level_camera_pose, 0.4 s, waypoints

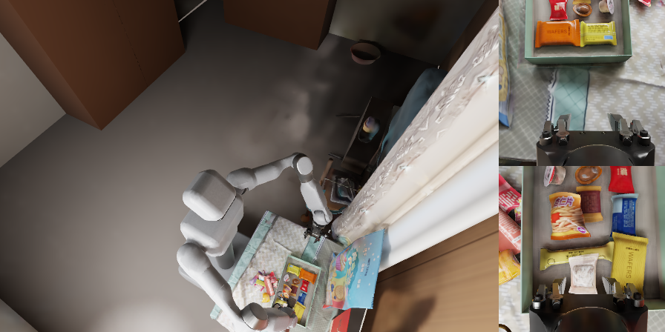R 217 1821 137, 10 98 18, 92 -2 -39, 56. L 388 1728 528, -10 98 -17, -92 -2 40, 56. Camera 1858, 0 84 54, 100 0 0
R554955284510598518592498461056 L597932382490598483408498540056

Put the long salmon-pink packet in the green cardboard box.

R553943286510598518594497466056 L597932382490598483408498540057
